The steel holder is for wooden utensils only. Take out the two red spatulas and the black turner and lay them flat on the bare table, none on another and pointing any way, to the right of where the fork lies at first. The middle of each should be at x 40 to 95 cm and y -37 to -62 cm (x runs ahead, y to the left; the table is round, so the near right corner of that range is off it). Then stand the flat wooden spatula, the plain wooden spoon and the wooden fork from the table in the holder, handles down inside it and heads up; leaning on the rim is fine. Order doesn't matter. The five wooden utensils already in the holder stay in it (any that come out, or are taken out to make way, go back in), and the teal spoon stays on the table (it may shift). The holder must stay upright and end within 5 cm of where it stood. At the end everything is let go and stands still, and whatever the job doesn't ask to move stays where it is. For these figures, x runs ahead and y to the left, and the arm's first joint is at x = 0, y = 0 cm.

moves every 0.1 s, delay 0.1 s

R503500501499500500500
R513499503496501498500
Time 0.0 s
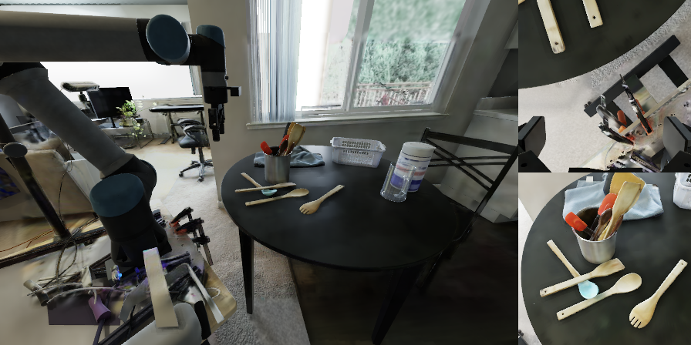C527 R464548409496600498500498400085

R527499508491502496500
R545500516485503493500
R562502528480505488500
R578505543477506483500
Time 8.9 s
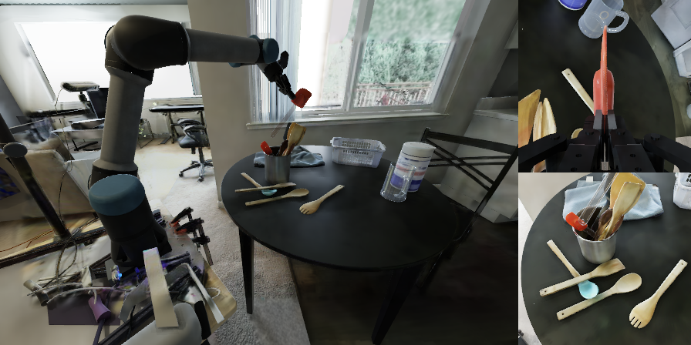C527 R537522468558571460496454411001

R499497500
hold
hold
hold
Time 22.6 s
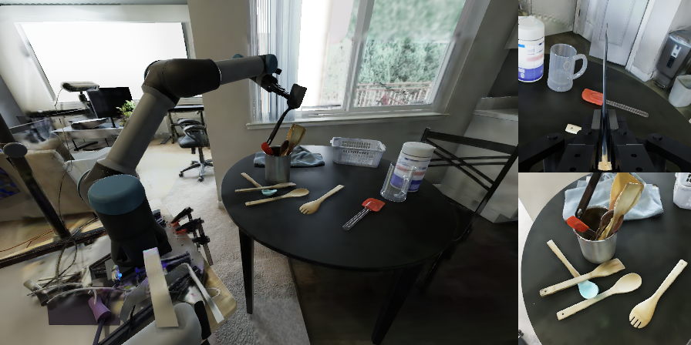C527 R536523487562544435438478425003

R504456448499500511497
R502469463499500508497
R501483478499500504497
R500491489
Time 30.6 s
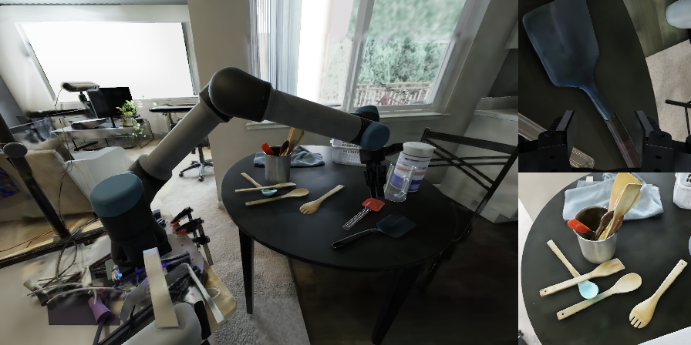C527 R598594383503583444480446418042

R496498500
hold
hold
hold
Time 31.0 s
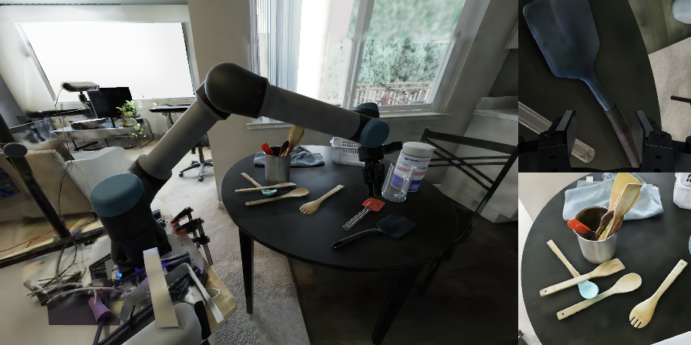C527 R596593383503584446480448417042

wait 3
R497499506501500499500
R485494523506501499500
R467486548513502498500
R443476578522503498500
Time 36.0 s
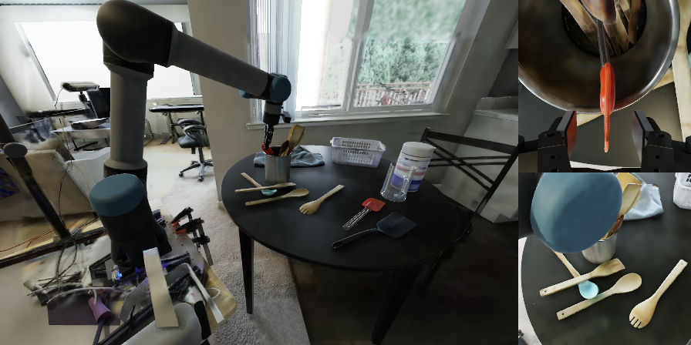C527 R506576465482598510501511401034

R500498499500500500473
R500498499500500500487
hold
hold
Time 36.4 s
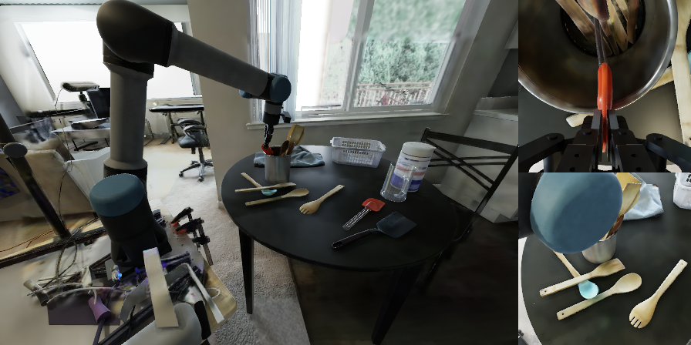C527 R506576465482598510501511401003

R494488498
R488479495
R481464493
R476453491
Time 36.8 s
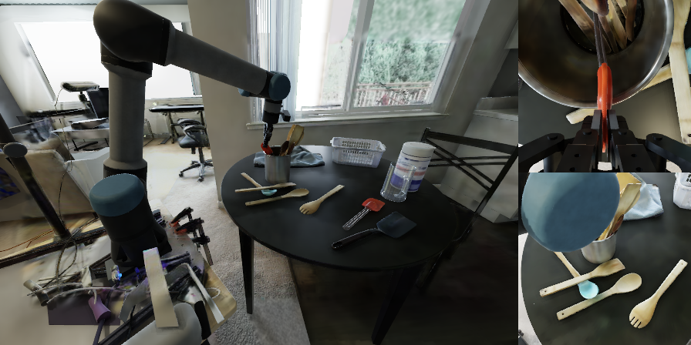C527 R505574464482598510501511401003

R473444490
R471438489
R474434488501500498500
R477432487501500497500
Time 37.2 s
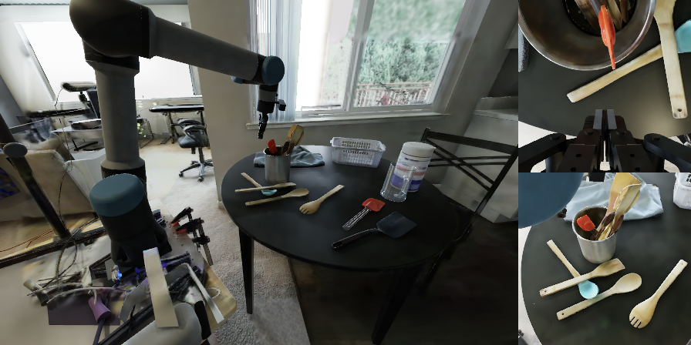C527 R499561462482598510501511401001

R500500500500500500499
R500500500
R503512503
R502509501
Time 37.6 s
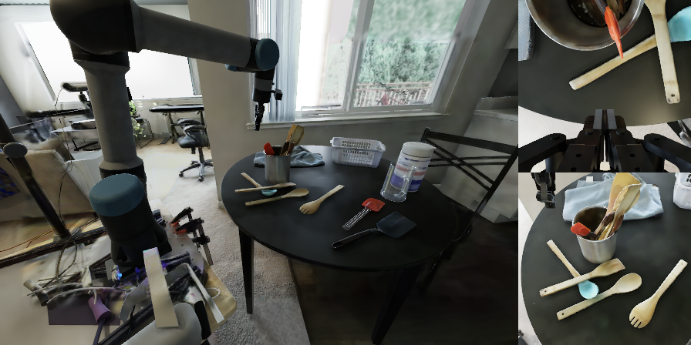C527 R496553460483598511501511401001

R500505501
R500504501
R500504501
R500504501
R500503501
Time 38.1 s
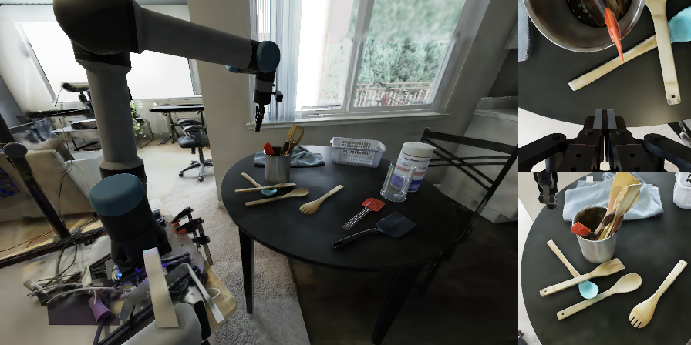C527 R497554460483598511501511401001

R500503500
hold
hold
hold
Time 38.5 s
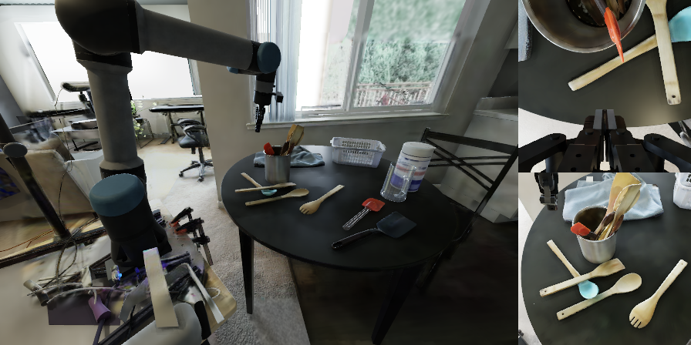C527 R497555460482598510501511401001

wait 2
R505501500501498500540
R511503500501495501540
R517504499501493502540
R521505499501491503540
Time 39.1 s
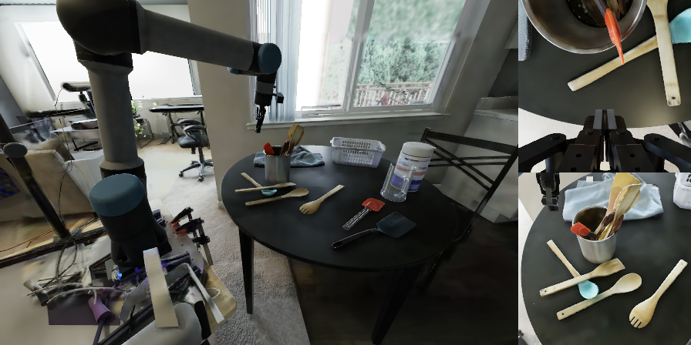C527 R498556460482598510502511401008

R521504499501491503528
R522504499501491503513
R521504499502492503500
R520504499502492503500
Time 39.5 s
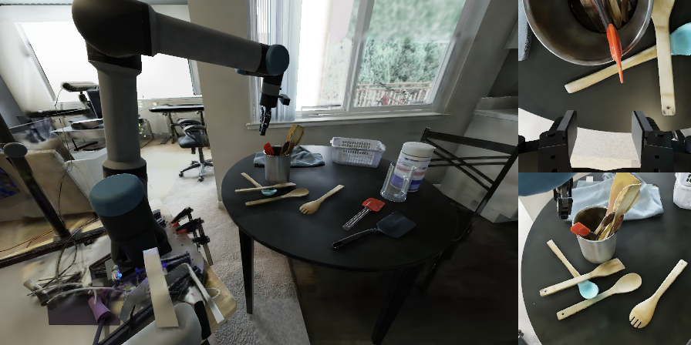C527 R502557460479597510509512401042

R519504499501492503500
R518503499501493503500
R517503499501493502500
R514502499501495502500
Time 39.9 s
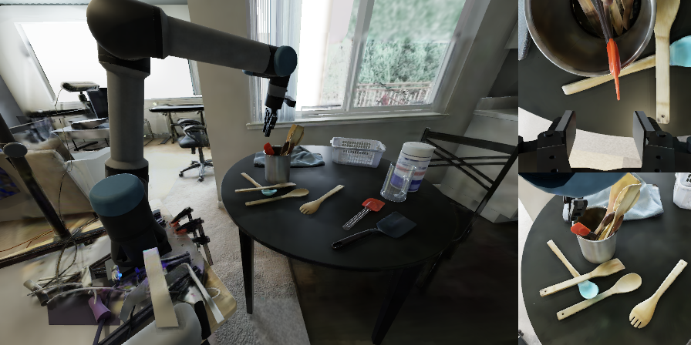C527 R507558460475596509516514402043

R513502499501495502500
R512501500501496502500
R511501500501496501500
R511501500501496501500
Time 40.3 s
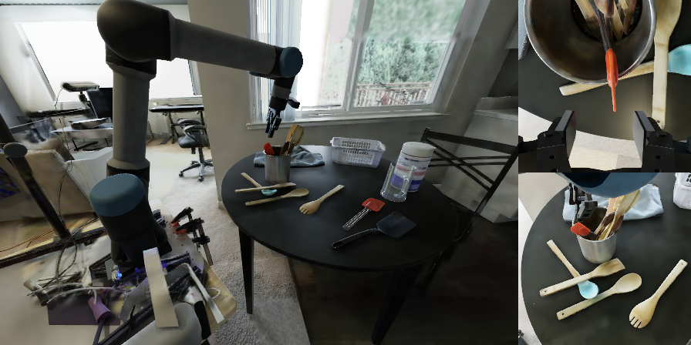C527 R510559460473596509520515403043

R510501500500496501500
R509501499500497501500
R508501499500497501500
R508500499
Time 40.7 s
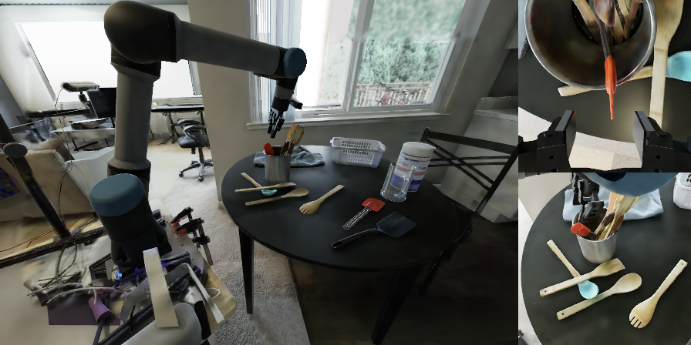C527 R512560460472596509523515404043

R507500499500497501500
R507500499
R506500499
R506500499
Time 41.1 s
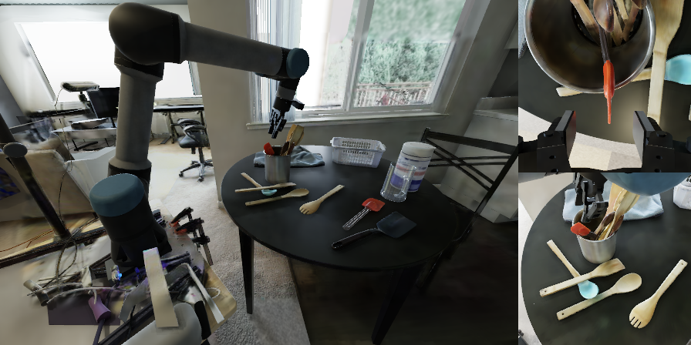C527 R513560459471595508524516404043

R505500499500498500500
R505499499
R505499499500498501500
R505499500
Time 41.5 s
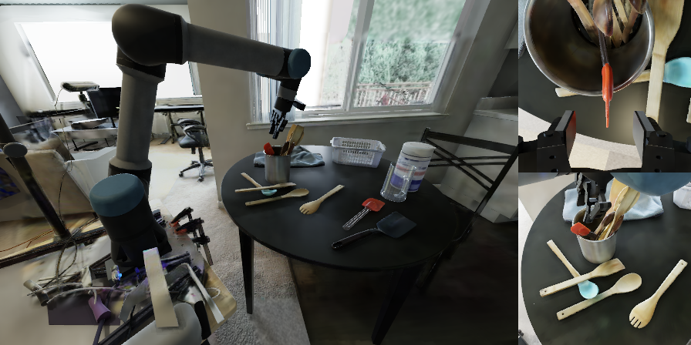C527 R514561459471595508526516405043

R506500500
R506500500500498500500
R505500500
R505499499501498500500
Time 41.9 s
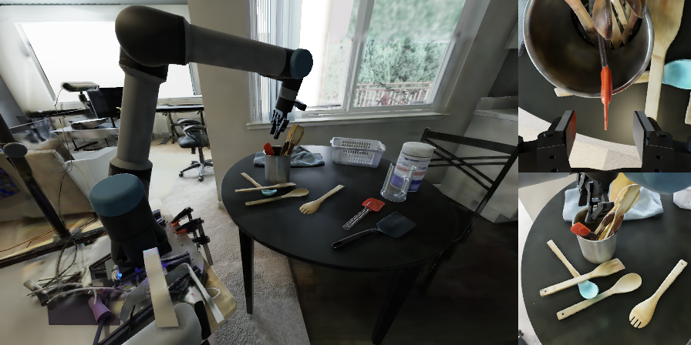C527 R515561459470595508527516405043

R504499499
R503499499
R502499499
R502499500
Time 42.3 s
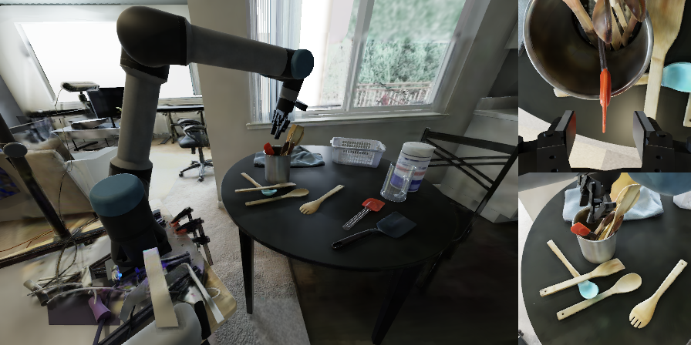C527 R516561459470595508528517406043

R501499500
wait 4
R493514501
R478539501
R470552500500499500500
R472546500
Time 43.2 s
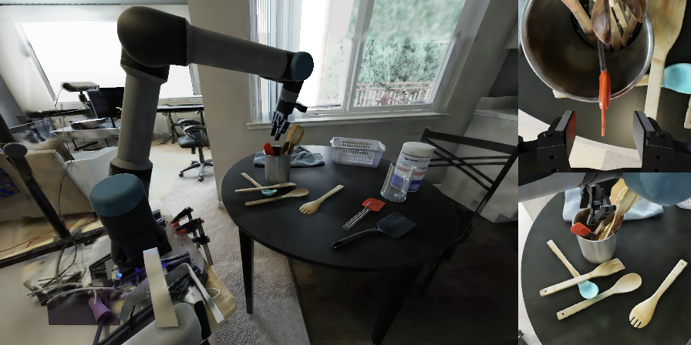C527 R515564459469595508528517406043

R478532500
R486518500
R492508500
R495503500
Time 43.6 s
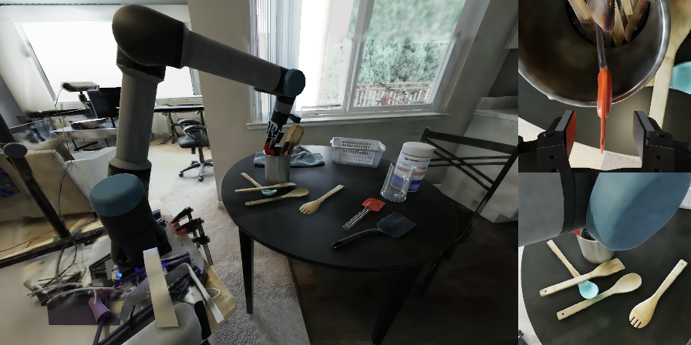C527 R510574459469595508529517406043

R497500501
hold
R500498501
R501498500
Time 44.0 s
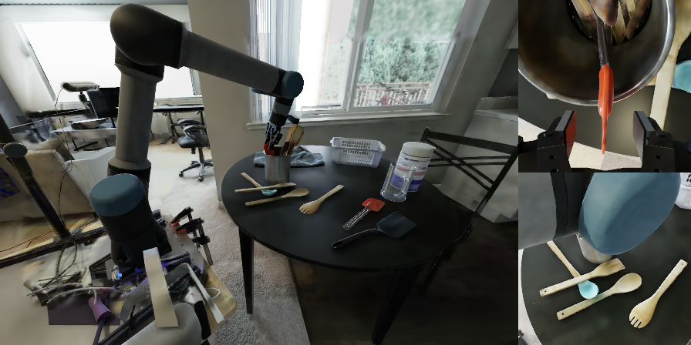C527 R508575459470595508529517406043

hold
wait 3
R501499500500500500460
R501500500500500500460
R501500500500500501460
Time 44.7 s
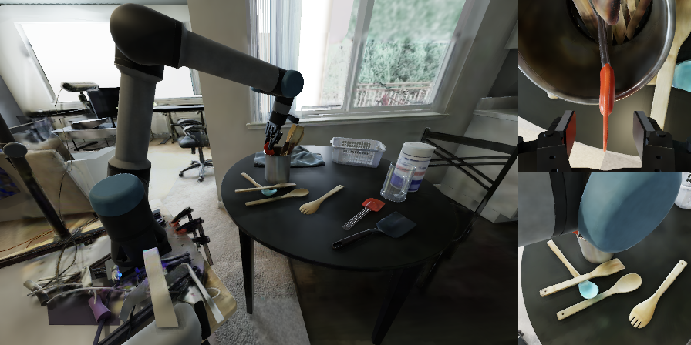C527 R509574459470595508529517406043

hold
R500501500500500501472
R500501500500500500487
hold
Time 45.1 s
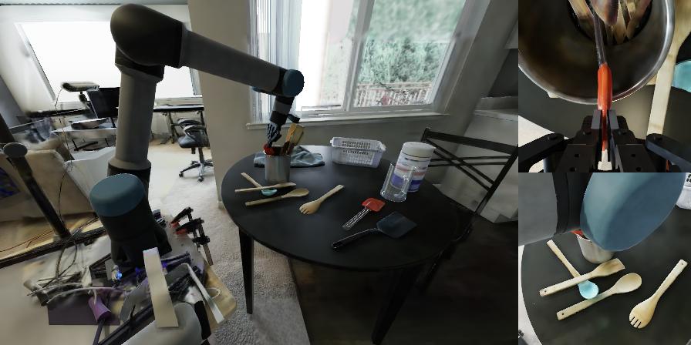C527 R509574459469595508529517406003

hold
R495490495
R491479490
R486462484
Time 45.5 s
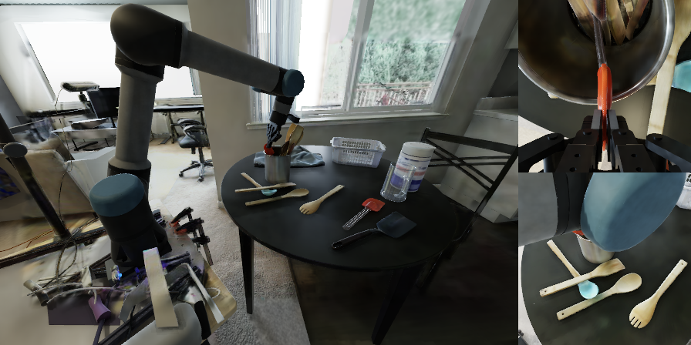C527 R509573459469595508529517406003

R483448480
R481437478
R480430477
R483424476501501498497
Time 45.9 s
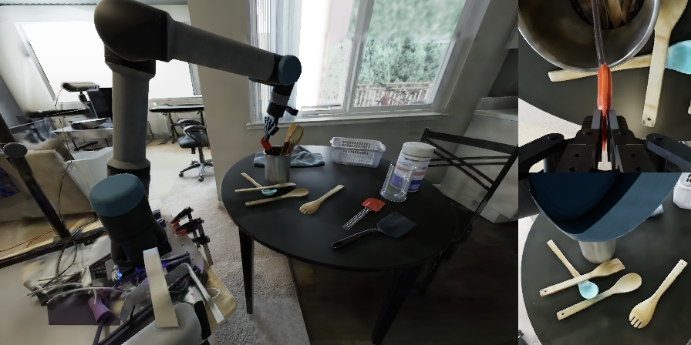C527 R505563455469595508529517406003

R485421474501501497497
R493418469503502493497
R500417465505504489497
R502436471505503490497
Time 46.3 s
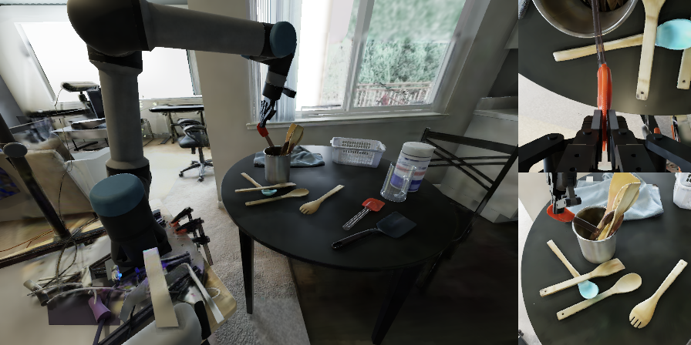C527 R502545449471595509529518406003

R508441463507505485497
R512445455508506482497
R516444445510508477497
R519442438512509474497
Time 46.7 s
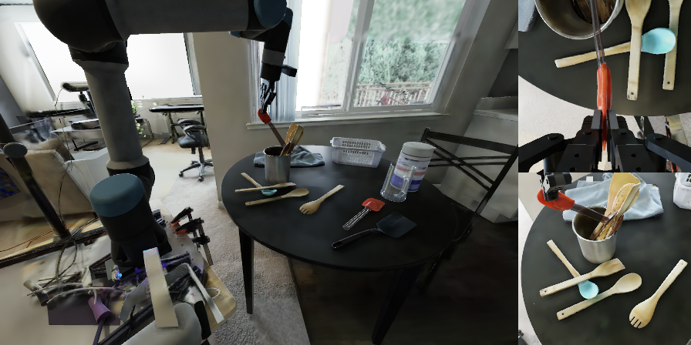C527 R504530440482597515527520406003

R520441433513509472497
R515455448510507478497
R515455447510507478497
R510468463507505484497
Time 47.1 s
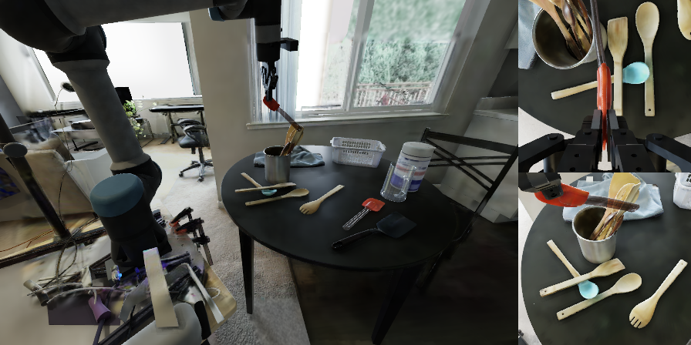C527 R508517426504597525525523406003

R506478474505504489497
R503487485502502494497
R501493492501501497497
R500497496
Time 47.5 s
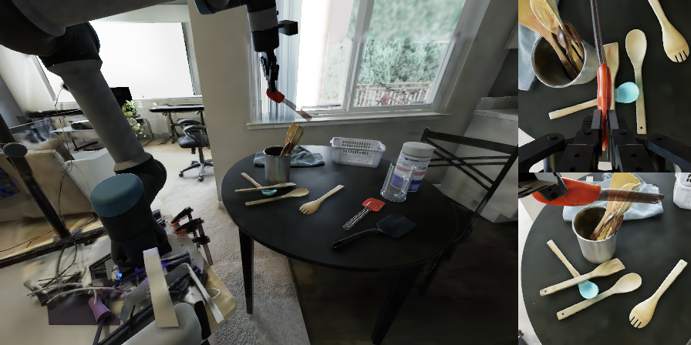C527 R511511419515594529524525406003

R499498498
hold
hold
hold
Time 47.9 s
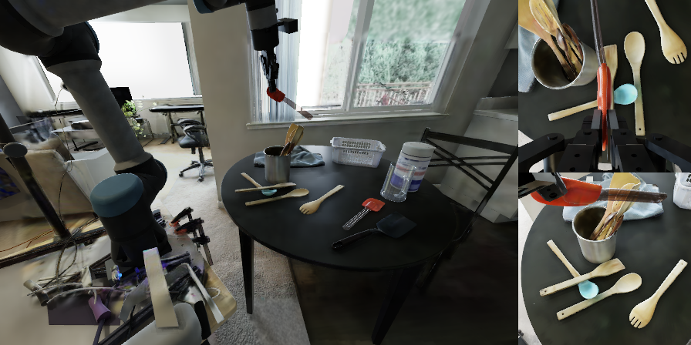C527 R511510418516594529524525406003

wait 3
R504502500
R516507499501501499497
R535516497502501498497
R557526493504502497497
R580539487505503495497
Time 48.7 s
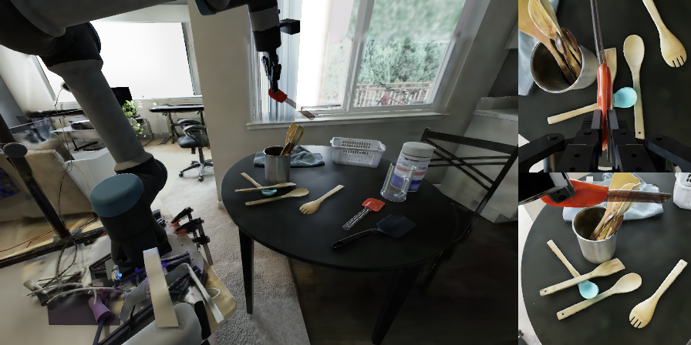C527 R514511417517594530524526406003

R599552479506503494497
R615565470507504492497
R592554473505503494497
R599564465506504493497
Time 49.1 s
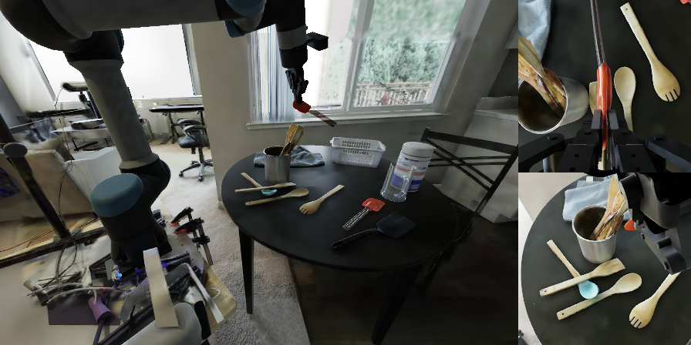C527 R535522413523591534523529407003

R603575455506504491497
R583563462505503493497
R590576451506504491497
R592589440506504490497
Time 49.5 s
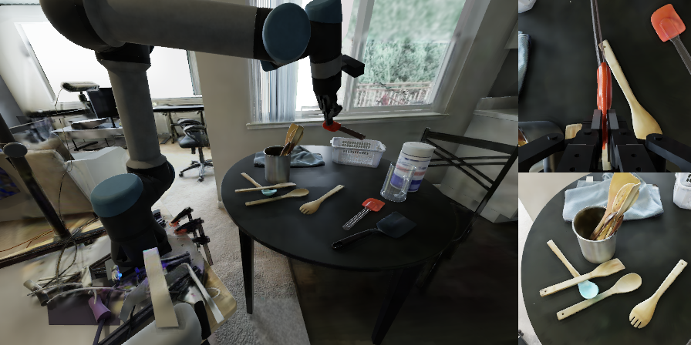C527 R559537404530588537522532408003

R572573450505503492497
R575586439505504491497
R572596430505504490497
R555579443504504492497
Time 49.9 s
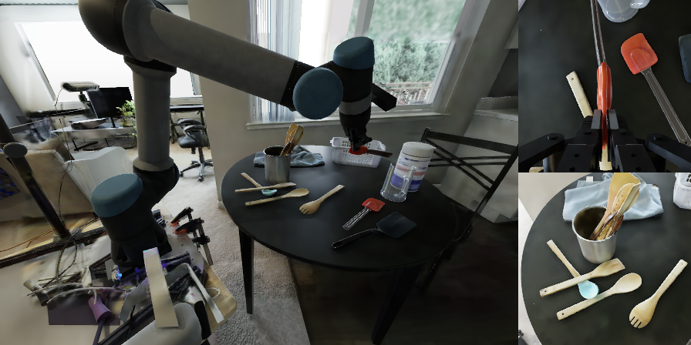C527 R578556391538584540522534409003

R553589434504504490497
R547596429504504489497
R535577443503503491497
R531584438502503490497
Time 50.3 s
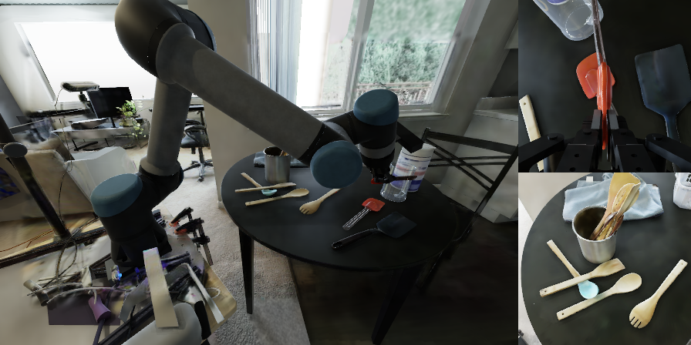C527 R592577376546579541522535409003

R524586437502503490497
R519590435502503490497
R513588436502503490497
R507580443501503491497
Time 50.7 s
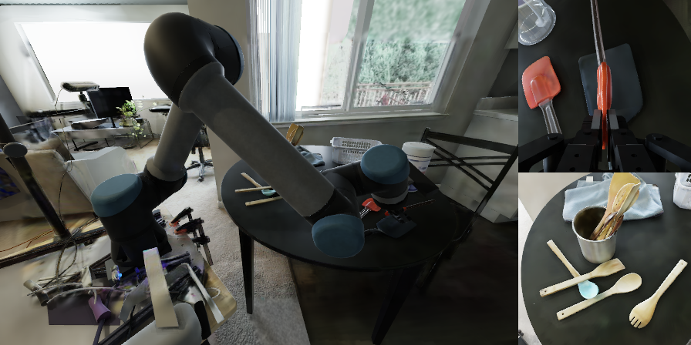C527 R598597361553574542522535409003

R502566453501503492497
R500550466501502495497
R499533478501501497497
R499520488
